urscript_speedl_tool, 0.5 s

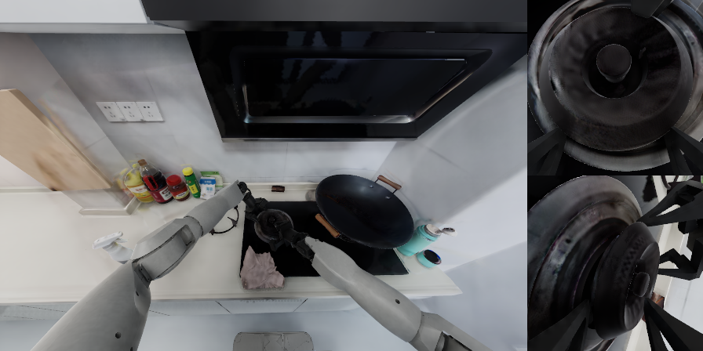R 75 717 391, -48 55 68, -32 -83 45, 49. L -9 735 472, 57 76 -32, -51 2 -86, 88. Base. Camera 756, 0 67 74, 100 0 0

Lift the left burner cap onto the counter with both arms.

speedl(in_tool([0.000, 0.041, 0.008, 0.00, -0.01, 0.00]), a=5) # right
rq_move(115) # right
speedl(in_tool([0.030, 0.000, 0.002, 0.00, 0.00, 0.00]), a=5) # left
rq_move(0) # left
set_base([0.000, 0.000, 0.000])
